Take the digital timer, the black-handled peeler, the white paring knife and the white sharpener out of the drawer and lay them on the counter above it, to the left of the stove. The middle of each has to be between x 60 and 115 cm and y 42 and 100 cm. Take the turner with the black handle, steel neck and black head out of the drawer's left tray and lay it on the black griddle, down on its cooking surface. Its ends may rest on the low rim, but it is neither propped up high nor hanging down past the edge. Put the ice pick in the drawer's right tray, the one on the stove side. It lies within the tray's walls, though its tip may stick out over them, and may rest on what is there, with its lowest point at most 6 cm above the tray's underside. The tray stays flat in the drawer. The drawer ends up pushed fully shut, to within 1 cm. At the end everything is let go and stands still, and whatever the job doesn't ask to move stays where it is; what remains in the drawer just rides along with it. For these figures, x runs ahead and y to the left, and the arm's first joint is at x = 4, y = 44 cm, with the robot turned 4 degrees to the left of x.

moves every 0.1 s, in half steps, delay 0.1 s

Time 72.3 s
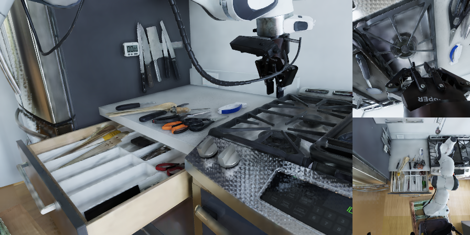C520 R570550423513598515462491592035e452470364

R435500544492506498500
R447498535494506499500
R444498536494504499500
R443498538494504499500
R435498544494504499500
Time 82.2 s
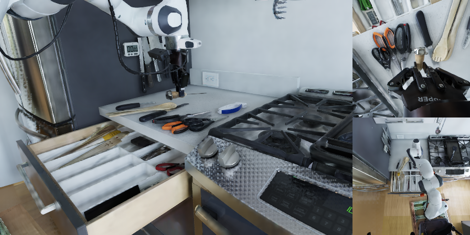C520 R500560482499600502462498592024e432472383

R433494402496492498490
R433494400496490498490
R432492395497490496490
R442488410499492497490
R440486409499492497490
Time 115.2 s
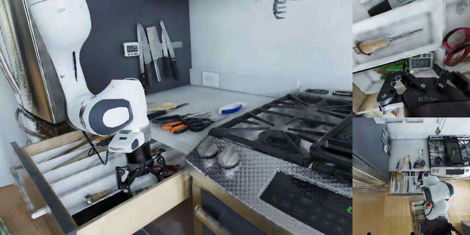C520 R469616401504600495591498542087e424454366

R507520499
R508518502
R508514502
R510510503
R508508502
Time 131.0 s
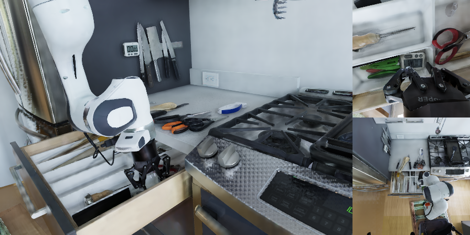C520 R476615403511599498588491547049e424455367

R481500485
R483500486
R483500486
R484500487
R484500487
R484500487
R484500487
R484500487
R484500487
R484500487
R484500487
R484500487
R484500487
R484496487
R484494487
R483492486
R483490486498500504500
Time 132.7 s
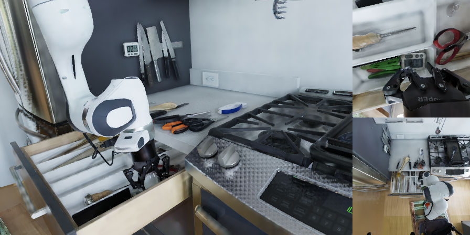C520 R476615402511599498588491547052e424455367

R478492486496502507518
R476494485494502511518
R475494484495502513524
R478492490495500513515
R489490499500500509515
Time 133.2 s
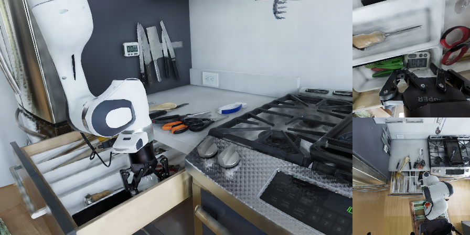C520 R473616400507600494588497547076e424455367

R497490505502500505508
R501486512503500504506
R502486513
R504484514
R507484513
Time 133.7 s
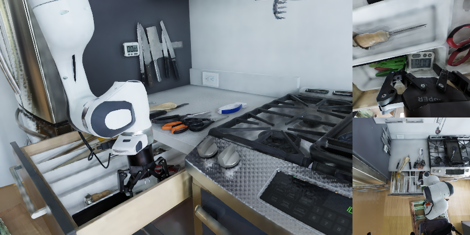C520 R471617398504600493588500547087e425455367

R507484513
R507484513
R507484513
R503484511
R501486507
R498488504
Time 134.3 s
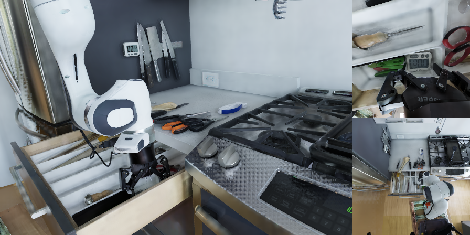C520 R472616400503600494588500547087e425455366

R497492501
R498496499
hold
hold
hold
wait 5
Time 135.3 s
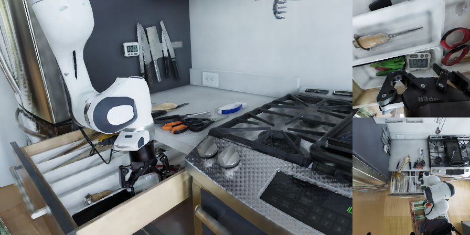C520 R472615400503600494588500547087e425454365

hold
hold
hold
hold
hold
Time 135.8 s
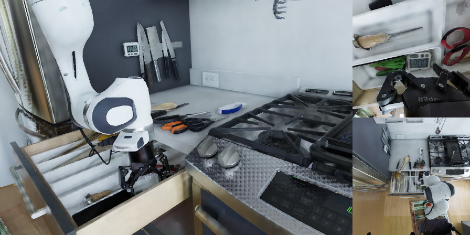C520 R472615400503600495588500547087e425454365

R498504499
R496508498
R496512498
R499518497
R501522498
R504526497
R504530497
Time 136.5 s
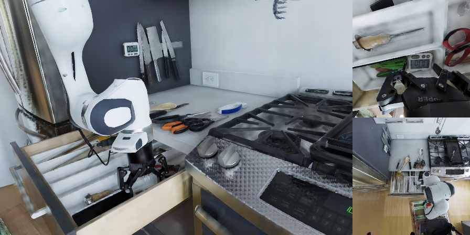C520 R471616400503600495588500547087e425454365

R505532498
R505526498
R506522501
R508518502
R507514504
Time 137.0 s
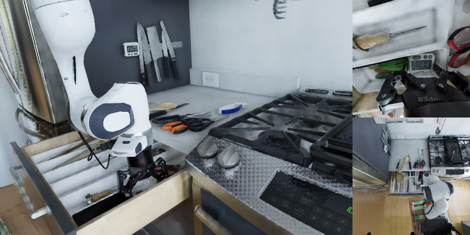C520 R470618399503600495588500547087e426456367

R507514504
R507514504
R507514504
R507512504
R504510502
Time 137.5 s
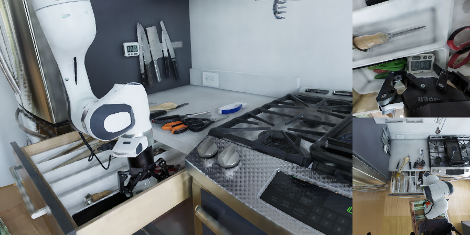C520 R471619400503600495588499547087e426456368

R503508499
R499506497
R497502496
R499496502
R500492504
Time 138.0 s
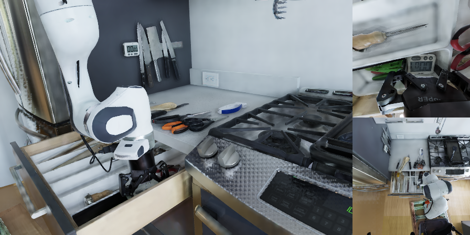C520 R471621399503600494588500547087e427458369

R500492504
R500492504
R500492504
R500492504
R501492503
R499492502
R496494498
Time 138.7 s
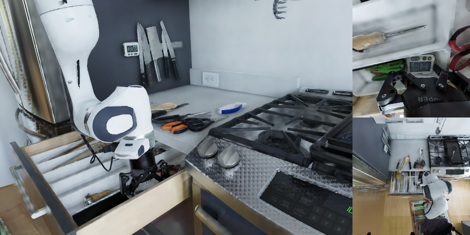C520 R472621400503600494588500547087e427458369

R496496495
R496498495
R494498494
R494498494
R494498494500500500460
R496500495500500500460
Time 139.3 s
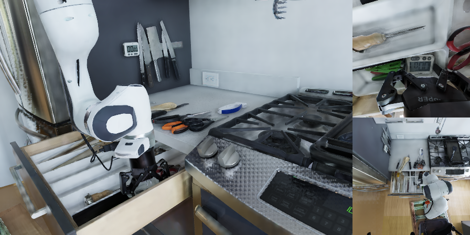C520 R472620400504600495588499547086e427457369

R497500496500500500460
R499500497500500500460
R500500500500500500460
hold
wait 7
R500486500
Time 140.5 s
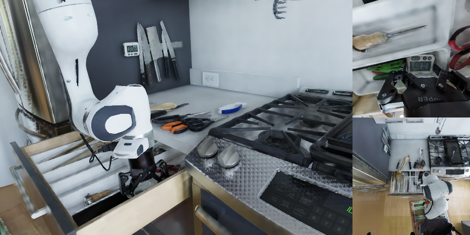C520 R471620400503600495588500547084e427457368

R501474498
R501460498
R498452495
R495440493
R493434492
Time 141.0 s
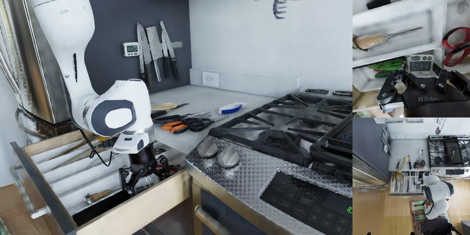C520 R472616400503600495588499547084e425454365

R491412491
R490392490
R487366491
R483344489
R486332497
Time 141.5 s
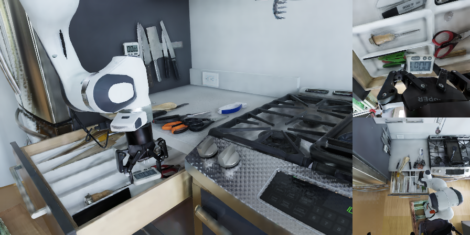C520 R472599400503600494588500548084e419446350

R490328501
R505338528
R524348552500502496490
R539386571498498495490
R548424583497496494490
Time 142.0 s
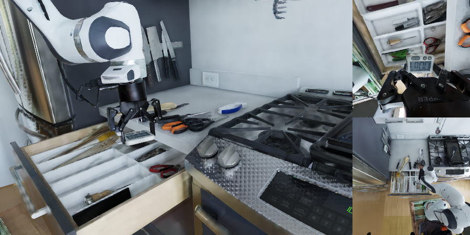C520 R470570404502600497587500549084e412441324

R550456588493496496490
R541482572492496498490
R547498578492494498490
R552508585492494498490
R557508597492494498490
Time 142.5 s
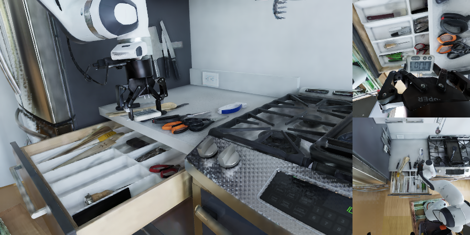C520 R475560417503600499586498552084e412442329

R551510582492496498490
R553512588492496498490
R553514590492494498490
R556512598492494498490
R549512586492494498490
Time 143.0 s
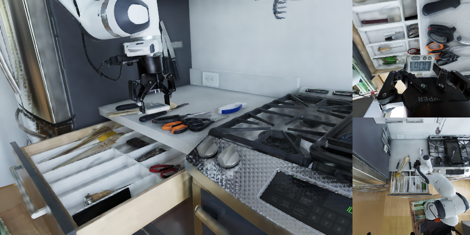C520 R481559430503600499584498555084e415444343

R550514588492494498490
R552516592493494496490
R555514600493494496490
R550516584493496496490
R551518587494494499490
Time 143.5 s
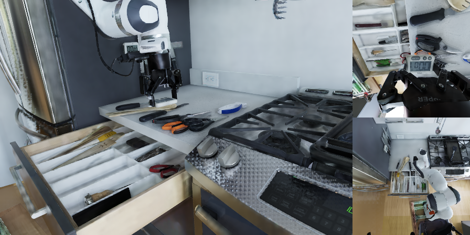C520 R487559444504600498581498558084e418448356

R553520590494494499490
R559518598494494499490
R553518583494496499490
R553522588495494497490
R552522592495494497490
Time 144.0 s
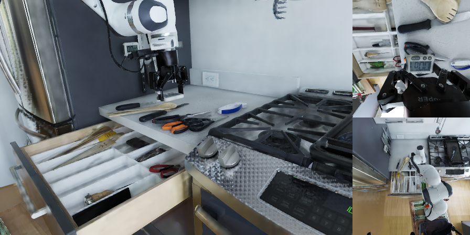C520 R493558458504600498579498561084e422455368

R555522600495494497490
R549522586494494499490
R551528587494494499490
R552530592494494499490
R557532601496494498490
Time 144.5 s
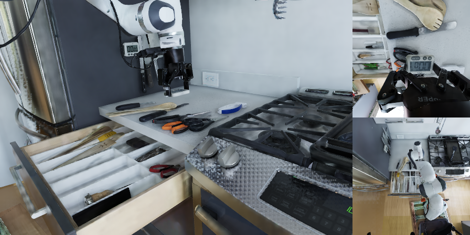C520 R500558471504600498577498564084e426465379

R549532586496494498490
R547552582496494498490
R545570581496494498490
R540572574496496498490
R536584560
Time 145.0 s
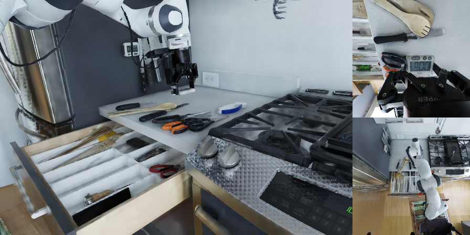C520 R506561484504600498574498567084e433479388

R527588547
R520578534
R514570524
R509562516
R507554513
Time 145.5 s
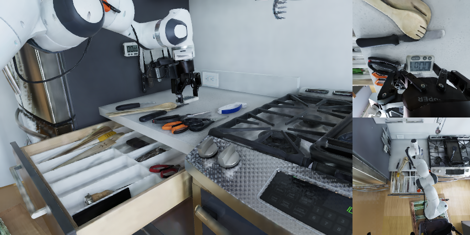C520 R509571490505600497573498568084e437491393

R505550512
R507548513
R507546513
R509546514
R509546514
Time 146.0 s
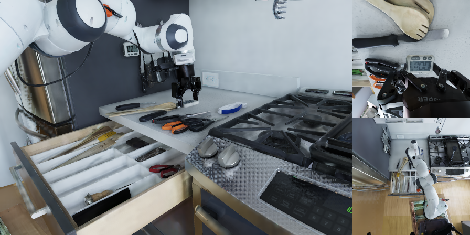C520 R509575490504600496573500568084e438494394

R509546514
R509544514
R507540513
R507536513
R507532513501500498514
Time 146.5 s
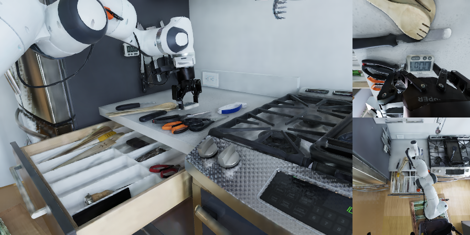C520 R509577490504600496573500568084e438495394

R507532513
R508532511
R508528511
R505522507
R504512505
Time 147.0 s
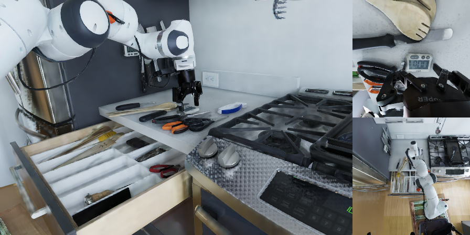C520 R510580491504600497573499568087e439497395

hold
R500496500
R498494499
R497496496
R497498496
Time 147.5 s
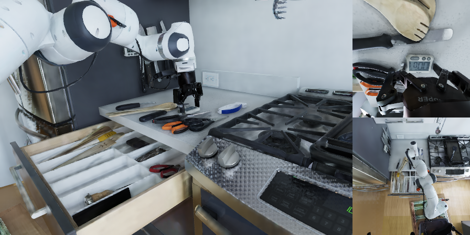C520 R510582492505600497573498568087e439499395

R497498496
R497498496
R497498496
R497498496
R497498496
R497498496
R497498496
R497498496
R498498495
R498498495
R498498495
R497498496
R497498496
R499498497
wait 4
R499478497
R499454497
R496416495
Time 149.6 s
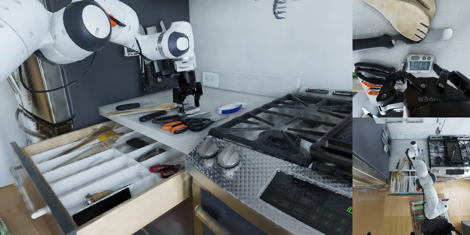C520 R510580491505600497573499568087e439498395

R492386493
R472392480500488500460
R454410468499474497460
R433450452498462499460
R419480440498456499460
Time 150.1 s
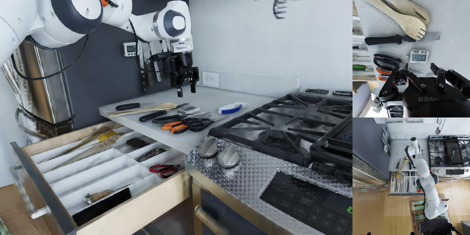C520 R507562489505600497569499572070e436487391

R425500441500460500460
R424506434500460500469
R426506430503458499479
R437502436503460499488
R435500435504460497500
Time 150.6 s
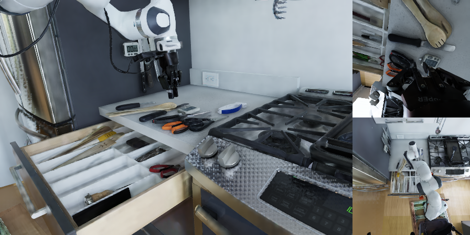C520 R493561480506600496550501587026e426469383

R432496436505458498500
R442496444505462498500
R438494442505460498500
R440494443506460497500
R448494449506462497500
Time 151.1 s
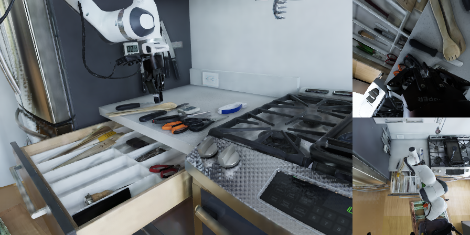C520 R479562469506600496528502596025e420457372

R445492450506462497500
R443492449506460497500
R452490454506464497500
R451490453506462497500
R449490452508460498500
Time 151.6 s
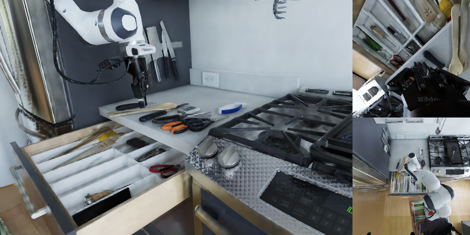C520 R465562458506600497504503600025e415449360

R454490459508464498500
R450490457508462498500
R449488456508460498500
R456488463508464498500
R453488461508462498500
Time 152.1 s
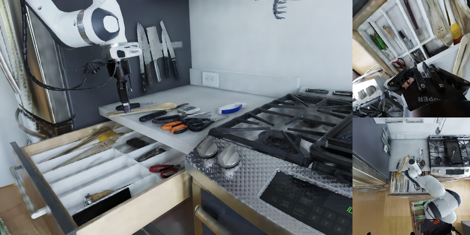C520 R453563448506600498480503598025e411445348

R451490460508460498500
R460490469507466499500
R456498467507462499500
R454504468509456500500
R471502482510466499500
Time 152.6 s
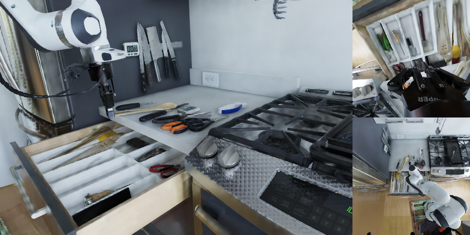C520 R441564438506600499458503590025e408442338

R473510483510462499500
R472518485510458499500
R469536486507466499500
R469552486507478499500
R480548496507488499500
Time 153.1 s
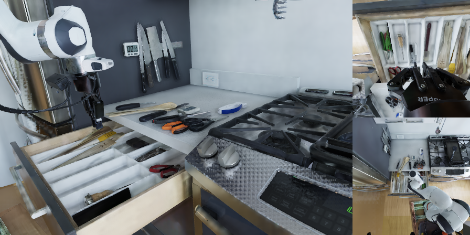C520 R431570430506600501438503578025e406441332

R488558505510494499500
R497566514510498499500
R503568520507500499500
R508580527
R514586533
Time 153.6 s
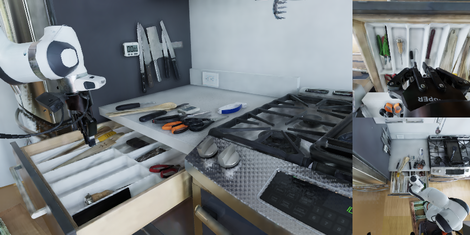C520 R426582424505600503433502575025e406442335

R518582537505504498500
R520584538505504498500
R522578539505504498500
R524570540505504498500
R526562541505506498500
